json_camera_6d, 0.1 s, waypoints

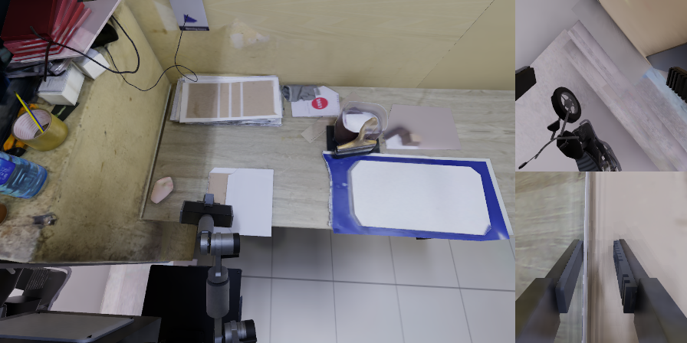R -184 98 892, -16 -29 94, 97 14 20, 21. L -825 49 586, 3 4 100, 72 69 -5, 92. Camera 886, -2 -35 -94
{"right": {"position": [-0.184, 0.098, 0.892], "rotation": [0.188, -0.948, -0.257, 0.969, 0.137, 0.204], "gripper": 0.021}, "left": {"position": [-0.825, 0.049, 0.586], "rotation": [0.694, -0.720, 0.005, 0.719, 0.693, -0.053], "gripper": 0.092}}

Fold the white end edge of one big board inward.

{"right": {"position": [-0.178, 0.098, 0.892], "rotation": [0.201, -0.946, -0.254, 0.963, 0.144, 0.228], "gripper": 0.033}, "left": {"position": [-0.825, 0.049, 0.586], "rotation": [0.693, -0.720, 0.006, 0.720, 0.692, -0.053], "gripper": 0.092}}
